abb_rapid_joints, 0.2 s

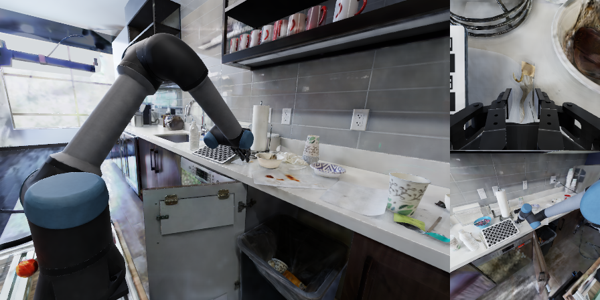R joints -169 -53 93 -164 -95 8, 739 263 29, 57 2 -82, 4 -100 0, 29. Camera 18 -424 294, 63 75 -22, 77 -64 3
MoveAbsJ [-168.6,-53.2,93.2,-164.3,-95.3,7.7], vmax, fine, tool0;
g_MoveTo 28.7;

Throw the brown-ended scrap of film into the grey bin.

MoveAbsJ [-168.7,-53.2,93.2,-164.3,-95.3,7.7], vmax, fine, tool0;
g_MoveTo 28.6;
